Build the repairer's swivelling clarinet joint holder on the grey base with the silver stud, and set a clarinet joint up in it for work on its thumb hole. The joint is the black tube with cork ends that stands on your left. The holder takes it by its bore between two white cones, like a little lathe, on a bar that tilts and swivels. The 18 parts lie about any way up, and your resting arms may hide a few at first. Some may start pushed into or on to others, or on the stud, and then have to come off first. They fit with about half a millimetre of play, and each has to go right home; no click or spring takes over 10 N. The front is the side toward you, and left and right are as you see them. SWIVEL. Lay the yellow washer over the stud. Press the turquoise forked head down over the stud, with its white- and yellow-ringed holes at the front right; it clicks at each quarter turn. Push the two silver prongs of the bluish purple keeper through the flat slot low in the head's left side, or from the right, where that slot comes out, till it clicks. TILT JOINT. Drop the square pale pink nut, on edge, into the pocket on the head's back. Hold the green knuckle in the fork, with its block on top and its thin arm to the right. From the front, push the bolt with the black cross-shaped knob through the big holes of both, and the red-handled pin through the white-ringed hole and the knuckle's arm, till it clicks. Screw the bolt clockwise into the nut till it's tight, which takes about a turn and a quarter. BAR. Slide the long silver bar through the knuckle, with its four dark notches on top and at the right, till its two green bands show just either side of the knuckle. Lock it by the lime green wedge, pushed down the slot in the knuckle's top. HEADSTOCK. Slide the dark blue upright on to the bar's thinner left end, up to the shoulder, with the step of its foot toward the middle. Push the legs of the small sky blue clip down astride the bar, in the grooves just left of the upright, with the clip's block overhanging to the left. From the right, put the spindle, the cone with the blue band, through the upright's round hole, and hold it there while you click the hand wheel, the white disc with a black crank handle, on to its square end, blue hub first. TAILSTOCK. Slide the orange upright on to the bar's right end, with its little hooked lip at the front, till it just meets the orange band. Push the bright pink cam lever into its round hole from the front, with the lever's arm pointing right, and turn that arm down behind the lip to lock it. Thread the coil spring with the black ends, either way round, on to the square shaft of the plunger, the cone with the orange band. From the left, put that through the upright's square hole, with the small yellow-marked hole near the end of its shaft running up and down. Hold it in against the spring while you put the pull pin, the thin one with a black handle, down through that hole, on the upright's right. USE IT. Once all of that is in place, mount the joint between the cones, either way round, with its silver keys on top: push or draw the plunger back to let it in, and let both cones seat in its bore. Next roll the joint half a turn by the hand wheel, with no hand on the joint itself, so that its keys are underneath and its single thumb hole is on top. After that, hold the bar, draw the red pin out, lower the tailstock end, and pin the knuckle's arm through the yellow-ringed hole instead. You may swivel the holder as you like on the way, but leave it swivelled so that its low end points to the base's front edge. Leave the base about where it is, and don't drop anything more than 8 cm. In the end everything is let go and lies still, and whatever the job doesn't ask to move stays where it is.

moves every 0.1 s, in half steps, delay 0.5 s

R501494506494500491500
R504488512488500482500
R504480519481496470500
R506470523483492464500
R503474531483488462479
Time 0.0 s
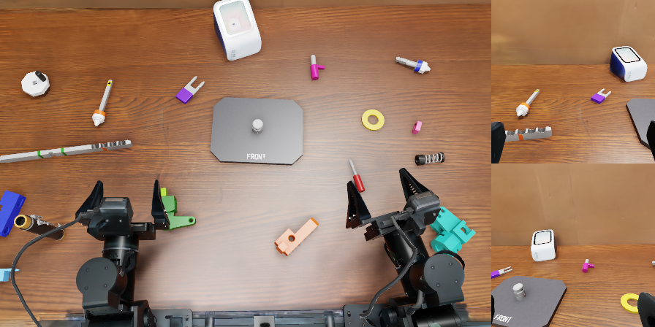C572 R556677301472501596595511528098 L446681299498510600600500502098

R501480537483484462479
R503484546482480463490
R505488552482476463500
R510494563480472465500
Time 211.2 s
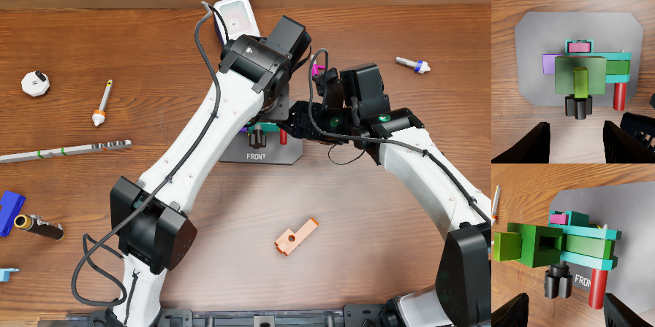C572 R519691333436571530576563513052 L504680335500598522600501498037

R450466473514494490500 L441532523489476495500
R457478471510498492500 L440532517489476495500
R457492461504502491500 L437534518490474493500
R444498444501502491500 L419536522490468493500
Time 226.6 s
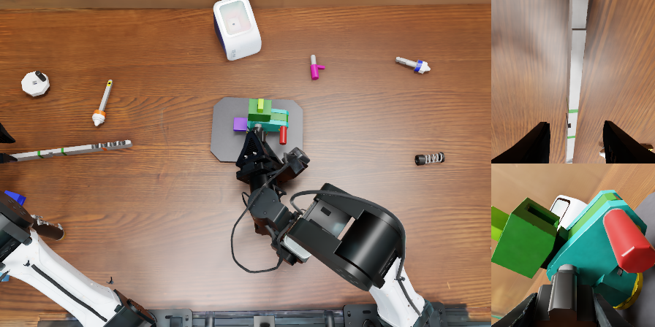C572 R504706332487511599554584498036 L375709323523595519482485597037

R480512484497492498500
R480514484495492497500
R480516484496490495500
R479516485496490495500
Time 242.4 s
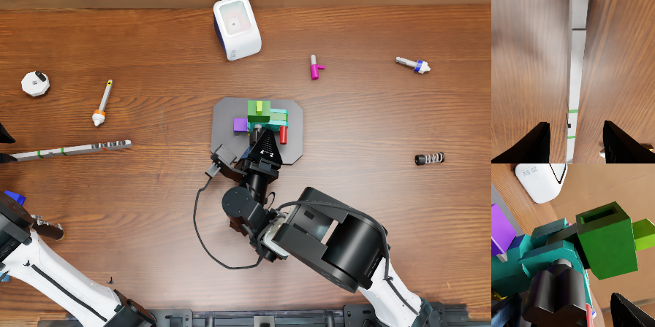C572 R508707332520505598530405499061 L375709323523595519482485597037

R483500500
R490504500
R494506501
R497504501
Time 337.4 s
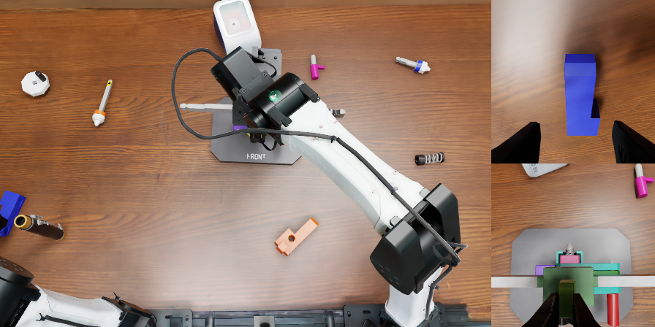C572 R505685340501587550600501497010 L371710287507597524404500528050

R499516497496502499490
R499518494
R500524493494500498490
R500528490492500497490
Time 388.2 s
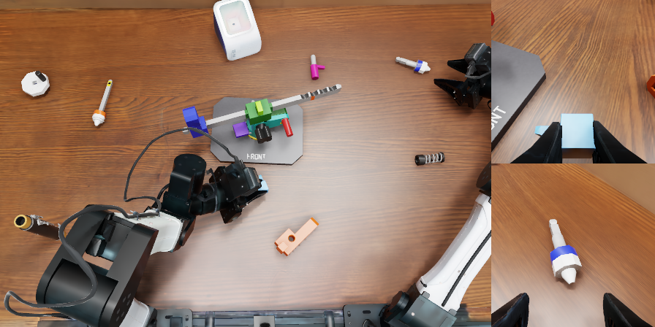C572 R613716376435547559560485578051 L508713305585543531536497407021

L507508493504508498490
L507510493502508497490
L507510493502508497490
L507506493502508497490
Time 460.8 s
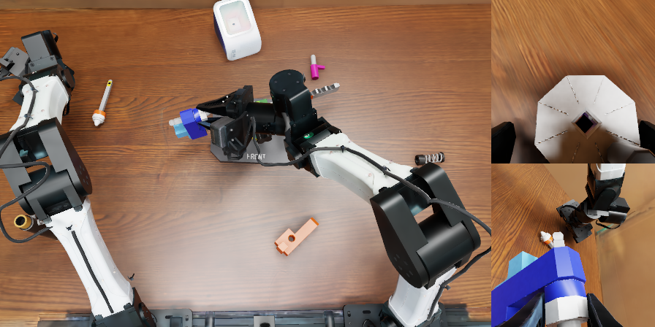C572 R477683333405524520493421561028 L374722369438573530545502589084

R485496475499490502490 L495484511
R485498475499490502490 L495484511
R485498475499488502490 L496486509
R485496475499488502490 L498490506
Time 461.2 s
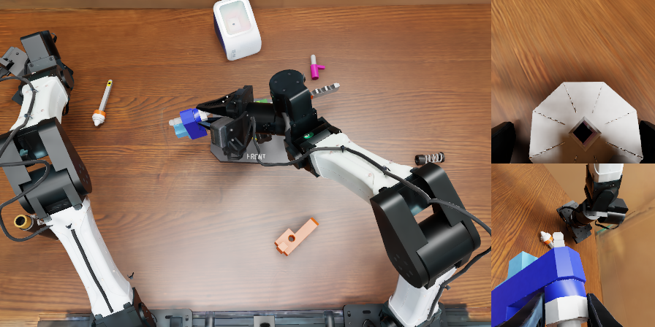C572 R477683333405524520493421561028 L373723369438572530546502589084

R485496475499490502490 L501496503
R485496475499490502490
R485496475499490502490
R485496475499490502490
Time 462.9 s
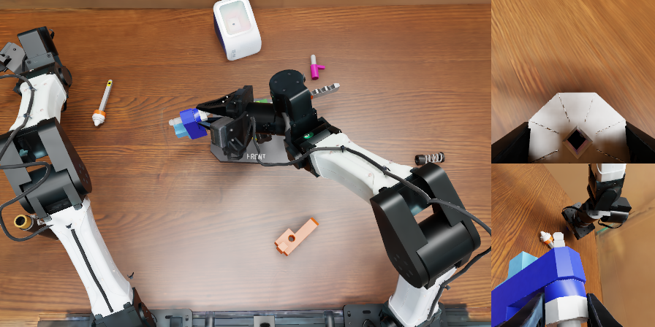C572 R477683333405524520493421561028 L372721371438571532546500589057

R485496475499490502490
R485498475499490502490 L500488500
R485496475499488502490 L499478502
R485498475499490502490 L499458504503500499490
R485496475499490502490 L498442506
R485498475499490502490 L523434506511502488490
R485498475499488502490 L544424506516504477490
R485498475499490502490 L566414506524504465490
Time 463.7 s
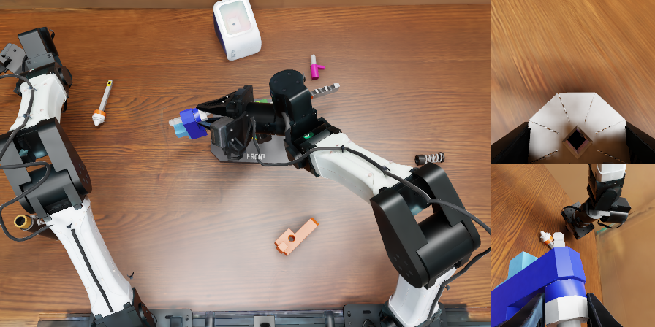C572 R477683333405524520493421561028 L372722370438572531545501589057

R485496475499490502490 L579406508529502457490
R485498475499490502490 L592410500528500452490
R485496475499488502490 L601426491526500448490
R485498475499490502490 L605440482520498446490
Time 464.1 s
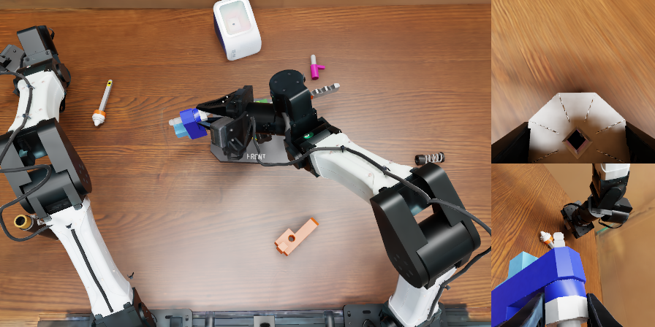C572 R477683333405524520493421561028 L374721368441576527545503589057

R485496475499490502490 L610448478517498444490
R485496475499490502490 L587454487515500460490
R485496475499490502490 L588452485515498460490
R485496475499490502490 L593450474513496456490
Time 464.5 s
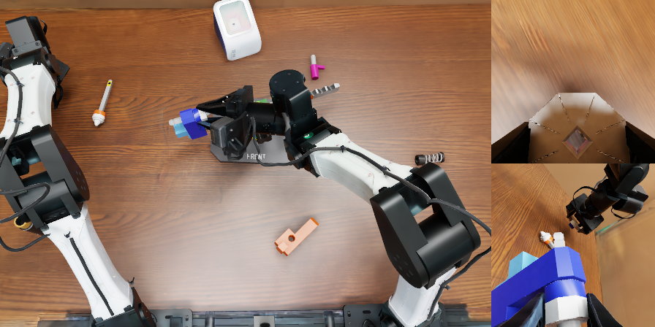C572 R477683333405524520493421561028 L382713366457584531542488590057

R485496475499490502490 L581454478510498464490
R485496475499488502490 L583448477512498462490
R485496475499488502490 L592450471508496457490
R485496475499490502490 L581458473506498463490
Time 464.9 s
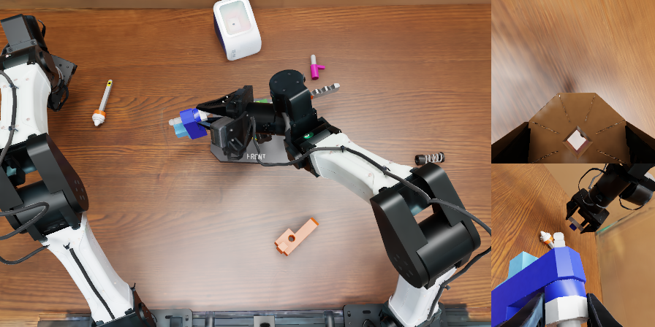C572 R476683333405524520493421561028 L394709362476591534534475591057

R485496475499490502490 L586454474508496460490
R485498475498490503490 L591454466506496456490
R485498475498490503490 L582458469506496463490
R485498475497490501490 L585452468505496460490
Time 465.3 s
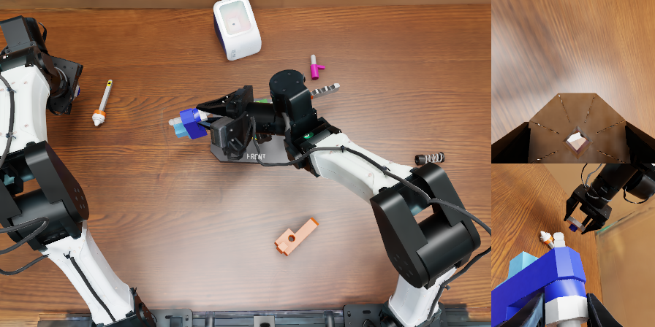C572 R476683333405524520493421561028 L403706357490593534525469592057

R485498475496488502490 L593452460503494456490
R485496475498488503490 L581458466504496462490
R485496475498488503490 L585456464504494459490
R485498475496488502490 L590456457500492454490
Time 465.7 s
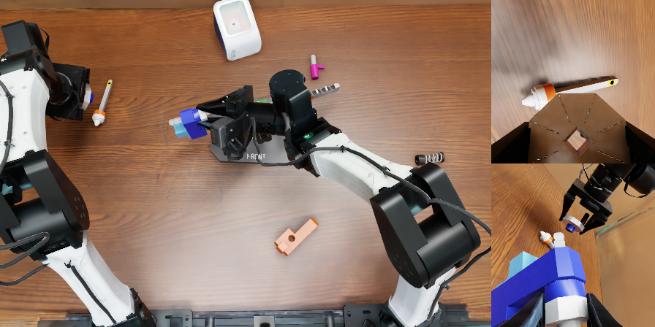C572 R476683333405524520493421561028 L412703352506594533515466593057

R485498475496488502490 L578460464500494461490
R485496475498488503490 L582456462501494460490
R485496475498488503490 L589454454499492456490
R485496475496488502490 L576460460499494463490
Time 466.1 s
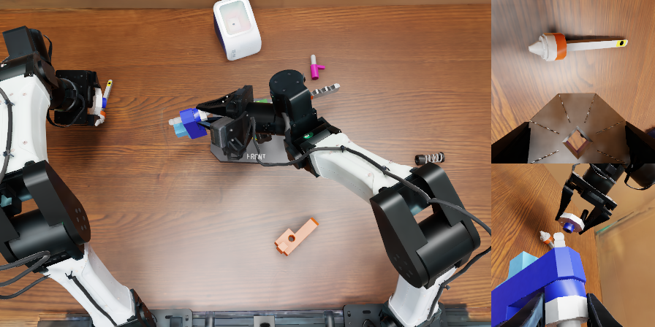C572 R476683333405524520493421561028 L421700347520592533504466594057

R485498475496488502490 L580454458497494459490
R485496475498488503490 L584454451494492455490
R485496475498488503490 L593452442492490448490
R485498475496488502490 L589448447493490449490
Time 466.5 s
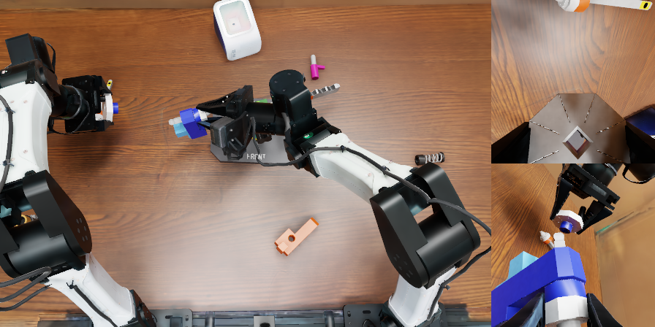C572 R476683333405524520493421561028 L429697342533589532493469595057

R485498475496490502490 L577452455496492456490
R485496475498488503490 L569456463497494462490
R485498475496488502490 L563460465497496466490
R485498475496488502490 L559462467496498471490
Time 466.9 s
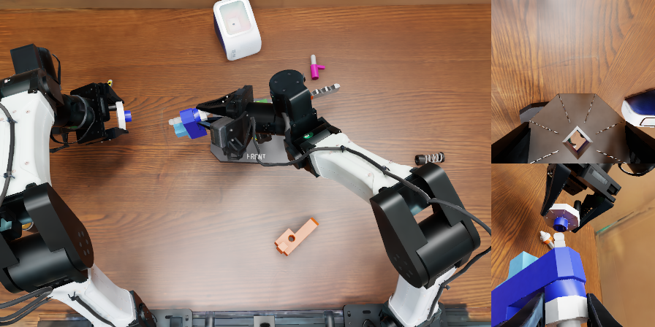C572 R476683333405524520493421561028 L437694336546584529482476596057

R485496475498488503490 L552464470496498473490
R485496475498488503490 L547468474500498476490
R485498475496488502490 L539472478502500479490
R485498475496488502490 L540474484501502484490
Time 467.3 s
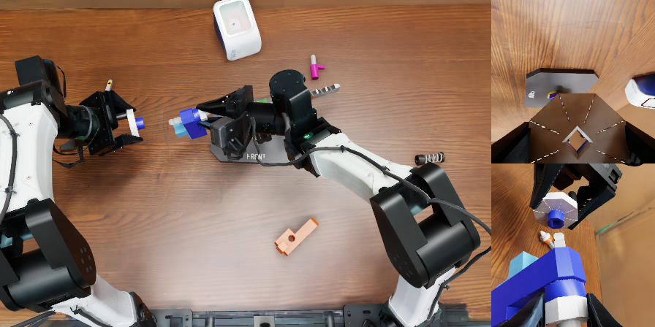C572 R476683333405524520493421561028 L445690330558576529473485595057

R485496475498488503490 L542476488503502488490
R484496474498488503490 L544476489503502488490
R485496475496488502490 L541476489503502488490
R485498475496488502490 L534478492505502489490
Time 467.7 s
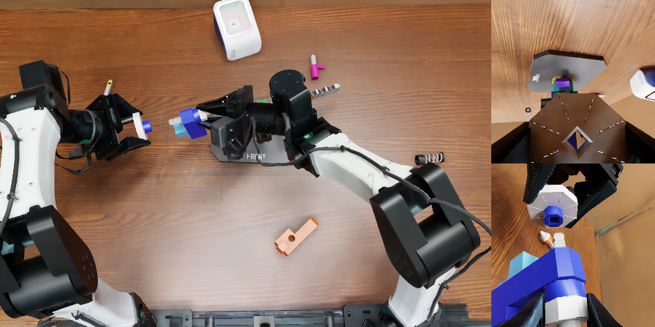C572 R476683333405524520493421561028 L449688328564572528469491595057

R485496475498488503490 L528478490507502490490
R485496475498488503490 L527478489507504490490
R485498475496488502490 L524478490507504490490
R485498475496488502490 L524478490507504490490
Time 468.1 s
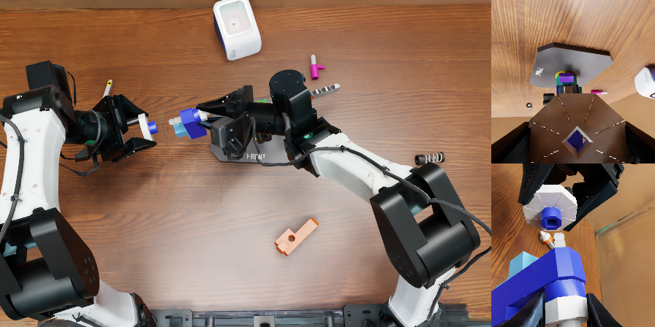C572 R476683333405524520493421561028 L452688327565571527468493595057

R485496475498488503490 L524478490507504490490
R485496475498488503490 L520482492506504492490
R485498475496488502490 L513488495503502495490
R485498475496488502490 L507496497
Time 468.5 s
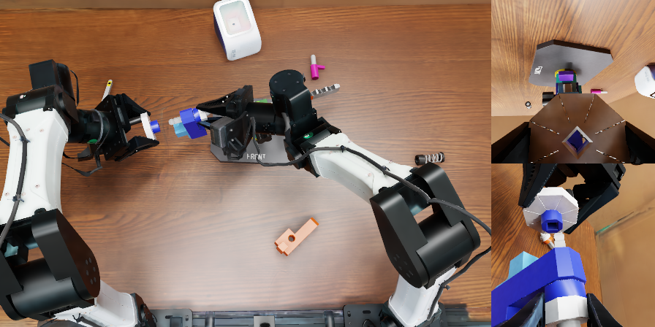C572 R476683333405524520493421561028 L453688327565571527468494595057

R485496475498488503490
R485496475498488503490
R485498475496488502490
R485498475496488502490
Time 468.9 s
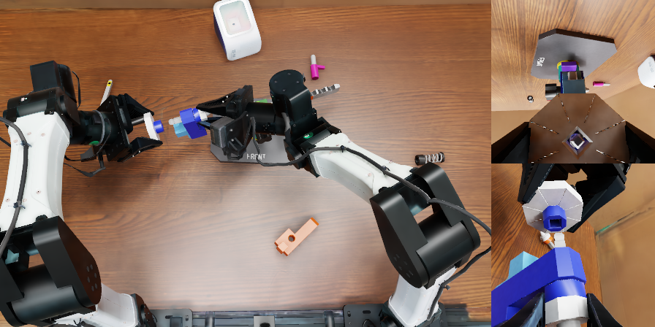C572 R476683333405524520493421561028 L456685326568568528469493595057

R485496475498488503490 L501502506503504499490
R485496475498488503490 L502500511507508500490
R485498475496488502490 L502500511507508500490
R485498475496488502490 L505500511506506499490
R485496475498488503490 L508502513503504499490
R485496475498488503490 L507502512
R485498475496488502490 L503504509
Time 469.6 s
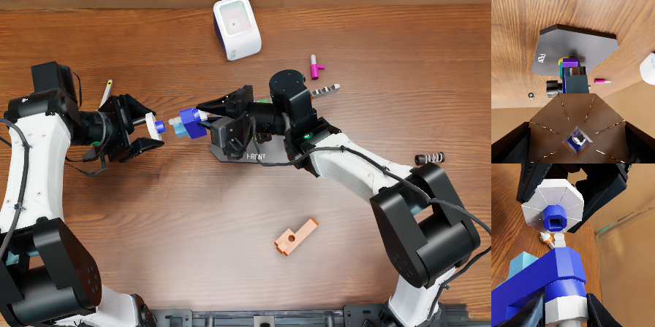C572 R476683333405524520493421561028 L456685326569567528469492595057

R485498475496488502490 L499504509
R485496475498488503490 L496504509
R485496475498488503490 L497504508
R485498475496488502490 L496504509
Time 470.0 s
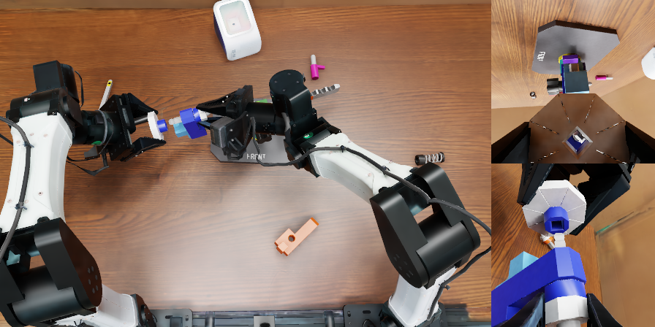C572 R476683333405524520493421560028 L458684327570566527472490595057

R485498475496488502490 L497504508
R485496475496490502490 L497504508
R485496475498488503490 L497500508
R485496475498488503490 L497498508
R485498475496488502490 L499496504
R485498475496490502490
R485496475496488502490
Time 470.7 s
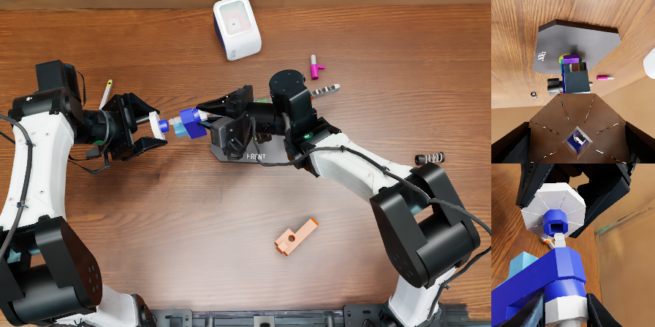C572 R476683333405524520493421560028 L458685327570566527472491596057

R485498475496488502490
R485498475496488502490 L497500501
R485496475496488502490 L493500500501500498490
R485496475496490502490 L498500499
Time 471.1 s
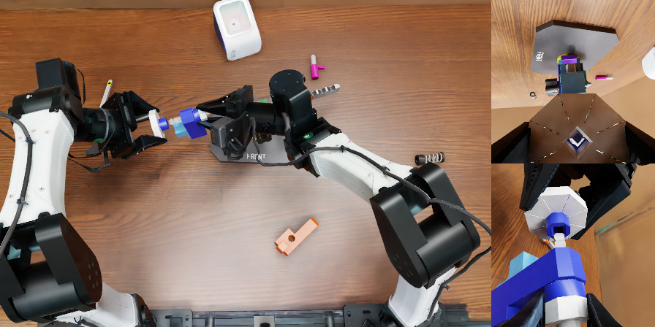C572 R476683333405524520493421560028 L458685328570566527472490596057

R485496475496488502490 L507498497501502498490
R485498475496488502490 L508498498
R485496475498488503490 L508498498
R484498474496488502490 L507500500
R484498474496488502490 L508498498
R485496475496488502490 L510498500
R485498475496488502490 L510498500
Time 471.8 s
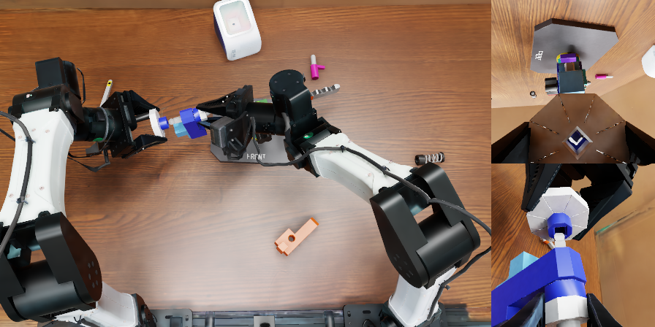C572 R476683333405524520493421560028 L458684328570566527473490596057

R485496475498488503490 L510500500
R485498475496488502490 L510500500
R485498475496488502490 L508500498
R485498473496488502490 L507500497
R485498473496488502490 L507500497
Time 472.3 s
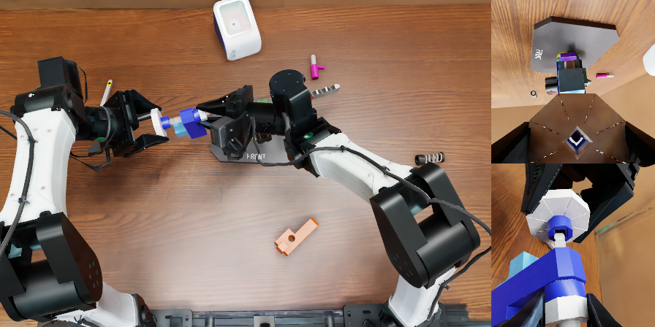C572 R476683333405524520493421560028 L459684328571565527473489596057

R485498473496488502490 L507500497
R486498474496488502490 L507500497
R485498473496488502490 L505500496
R485498473496488502490 L503500495
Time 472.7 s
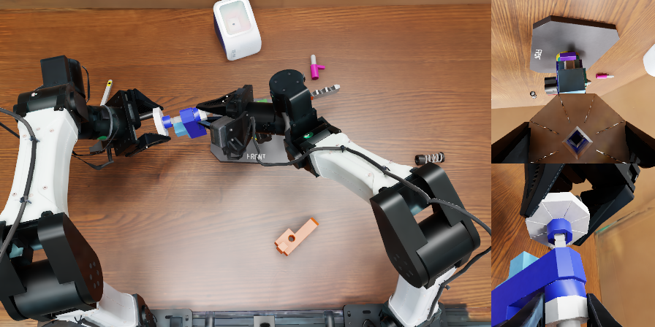C572 R476683334405524520493421560028 L459684329570566527473490596057

R485498473496488502490 L502500494
R485498473496488502490 L502500494
R485498473496488502490 L500500493
R485498473496488502490 L499498494
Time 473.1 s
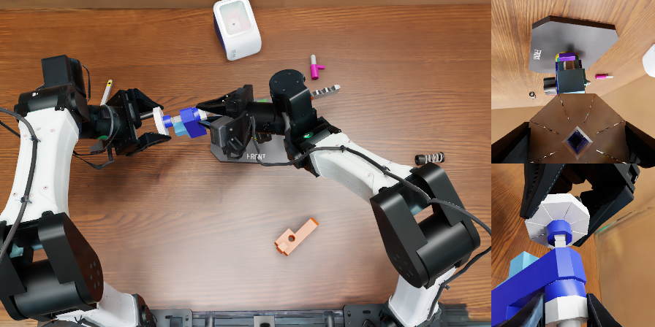C572 R476683334405524520493421560028 L460685329570566527473489596057

R485498473496488502490 L498498496
R485498473496488502490 L498498496
R485498473496488502490 L498498496
R485498473496488502490 L498498496
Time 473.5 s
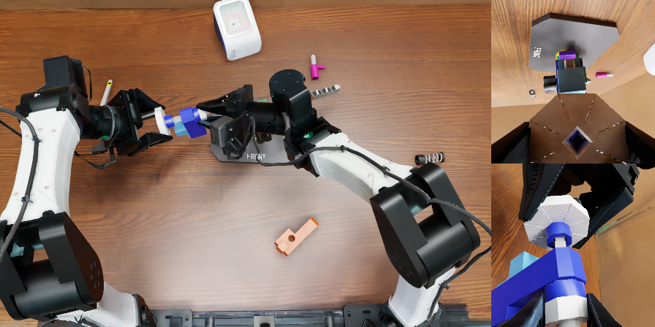C572 R476683334405524520493421560027 L460685329571565527473490596057

R486498474496488502490
R486498474496488502490
R486498474496488502490
R486498474496488502490
R486498474496488502490
R485498473496488502490 L503500502499502497490
R486498474496488502490 L505502503
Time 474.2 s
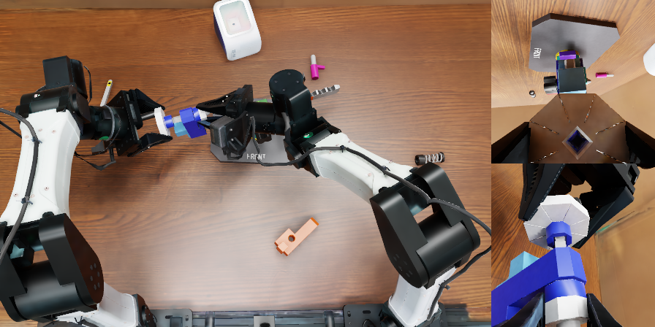C572 R476683334405524520493421560027 L460685329571565527473489596057

R486498474496488502490 L508500503
R486498474496488502490 L509500504
R485498473496488502490 L509500504
R485498473496488502490 L511500505
R486498474496488502490 L517500507
R486498474496488502490 L523500506
R486498474496488502490 L524500507
R485498473496488502490 L523500506
R481498468496486502490 L524496504500504493490
R477498460496484502490 L525492503500504490490
R471496454495480504490 L530488501501506488490
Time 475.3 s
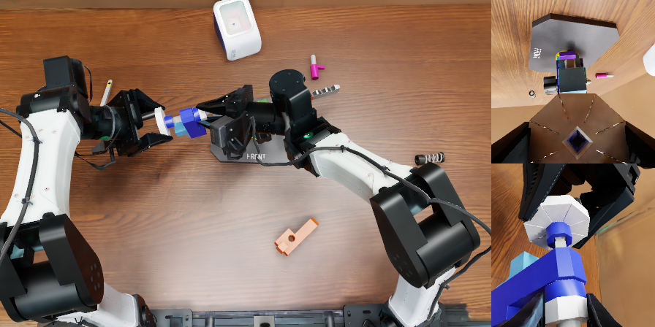C572 R476683334405524520493421560027 L461685329570566527473490596057

R471496451495480504490 L533486501502508487490
R468496444495476504490 L536482500503508485490
R462496438495474504490 L539480500502510482490
R460496431495472504490 L543476498504510481490
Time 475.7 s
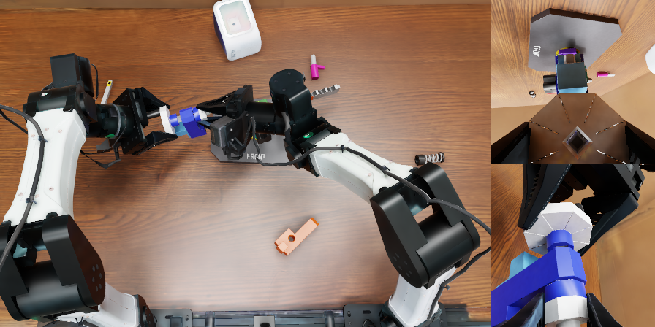C572 R476683334405524520493420560027 L463685330570566527473490596057

R458496430494472505490 L540474498505510479490
R454496425494468505490 L546472497504510476490
R452496418494466505490 L551468496505512475490
R447494411494464505490 L557464495505514472490
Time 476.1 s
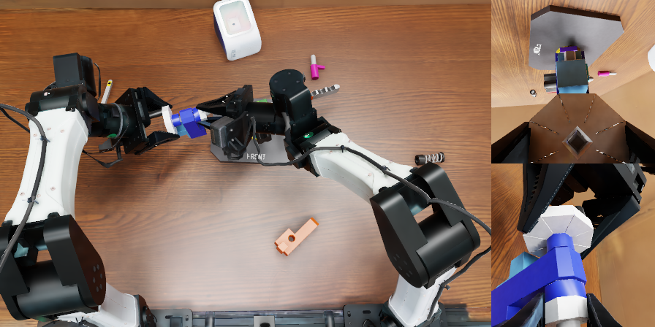C572 R476683333405524519492420560027 L464684330571565526474490596057

R447494408494462505490 L559462495506516470490
R443494403493460507490 L562458494507516468490
R442494397493458507490 L567454495507518466490
R440494393493456507490 L571452493508518464490
R437494387493454507490 L575448493509520462490
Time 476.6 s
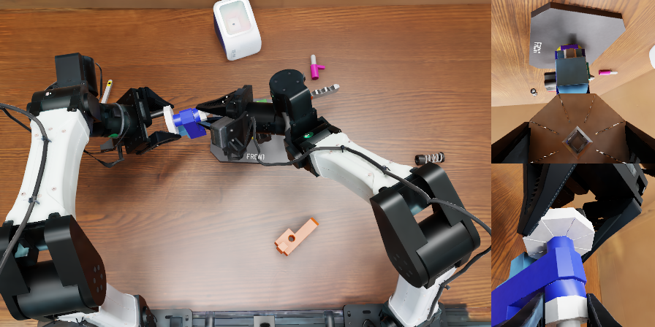C572 R476683333405523519492420560027 L464684330571565526474490596057

R435494385493452507490 L578446493509520462490
R435492385493452507490 L578446493509520462490
R435492385493452507490 L576448491509520462490
R435492385493452507490 L576448491509522462490
R435492385493452507490 L576448491509522462490
R435492385493452507490 L576448491509522462490
R435492385493452507490 L576446491509520462490
R435492385493452507490 L578446493509520462490
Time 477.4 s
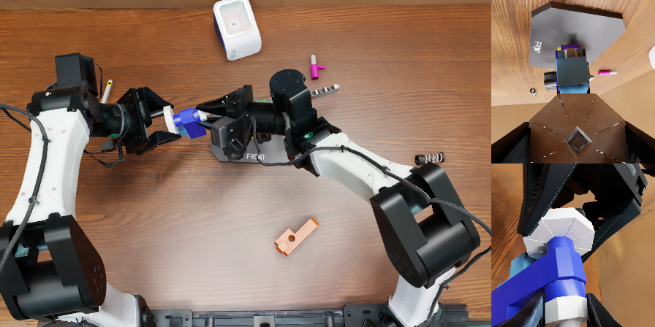C572 R476683333405523519492420560027 L465684330571565526474490596057

R435492385493452507490 L576448491509522462490
R450494410494462505490 L555462494508518471490
R459494429494468505490 L539472495506514477490
R466496443495474504490 L527480499505510482490
R472496452496478502490 L519486501505508486490
R477498463498482503490 L512492501503506488490
R480498469498484503490 L504496501502504489490
R480498469498484503490 L504496501501504491490
R484498474499488502490 L507496500500504493490
R487498479499490502490 L509496501500502493490
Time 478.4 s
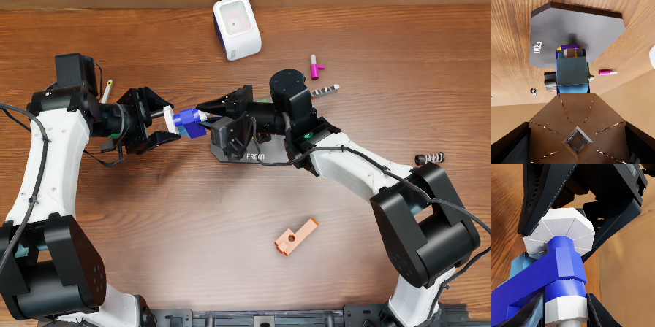C572 R476683333405523519492420560027 L465684330571565526474490596057

R490500486499494502490 L509496501499500494490
R492500490500496500490 L507496500499500497490
R494500491 L506496502
R494500491500496500514 L504496501499498497522
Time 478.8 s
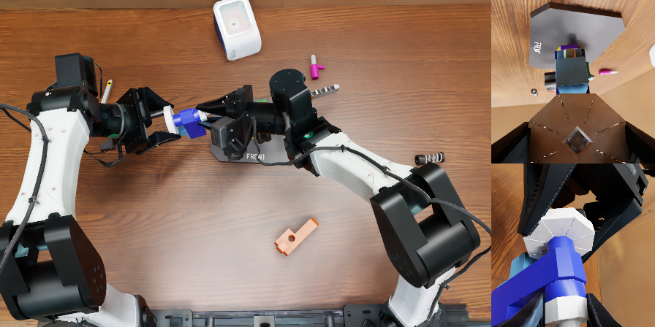C572 R476683333405524519492420560027 L464684330571565526475489596057

R492500490500496500511 L504496501499500497522
R492498490500496500509 L506498499498500499519
R504502505 L502504501
R513504513 L499508504
R515506517498506499500 L498506503
R514506515498506499500 L495506504
R516506516498506499500 L492506504497498501500
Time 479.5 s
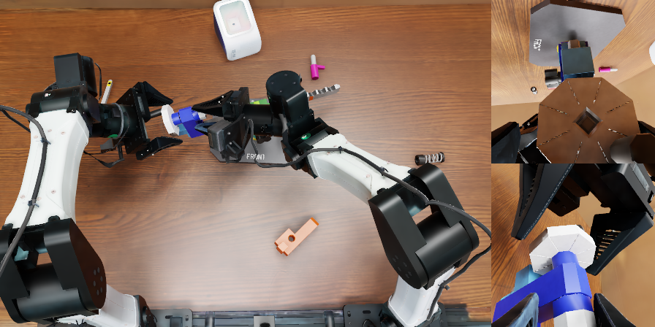C572 R474682331404523516491420560038 L465683329572564527474489596078

R513506513498506499500 L491506506
R509506511 L494506505
R509506508 L497506505
R509506508 L497506505
R509506508 L497506505
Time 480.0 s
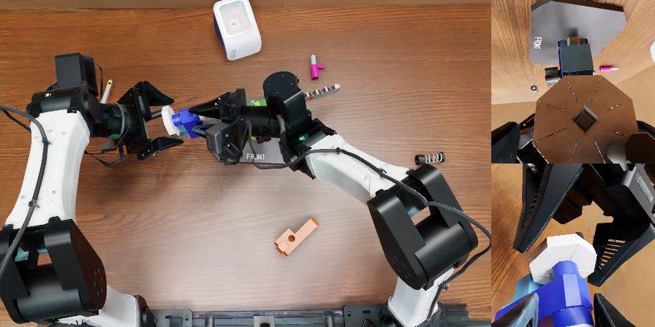C572 R474682330404523514490420559038 L465683329572564527474489596078

R507506507 L495506504
R505506506 L497506505
R505506503 L497504505
R503506502 L497500505
R502506501 L497496505
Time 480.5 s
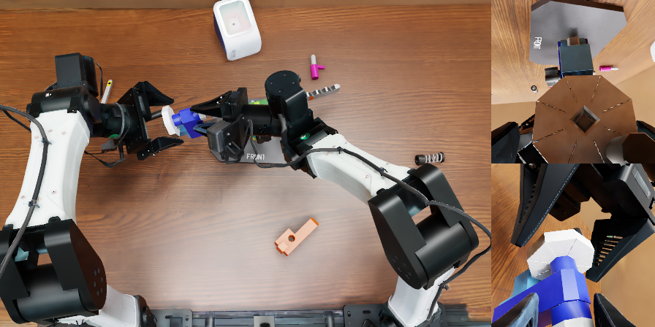C572 R474682331404523515491420559038 L465683329572564527474489596078

R502506501 L498496503
R502504501
R501504498
R501504498
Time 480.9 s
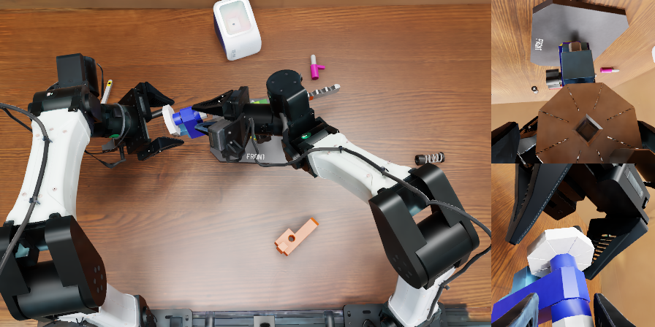C572 R475682331404523516491420560038 L465684329572564526474490596078

R501504498
R501504498
hold
hold
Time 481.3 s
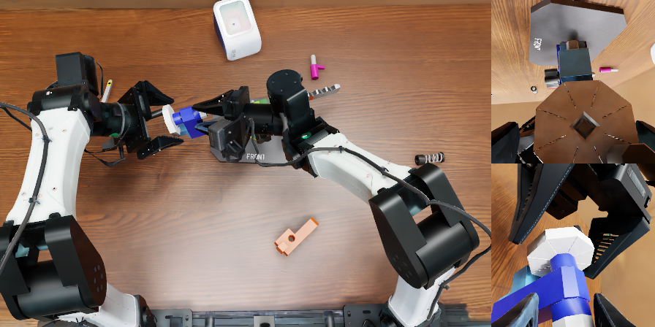C572 R475682331404523516491420560038 L465684330572564526474490596078

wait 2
R511496498
R523492499
R537486496
R544476492
R548468482504496501500
R546460478508494503500
R547458474499494504500
R549460471491496503500
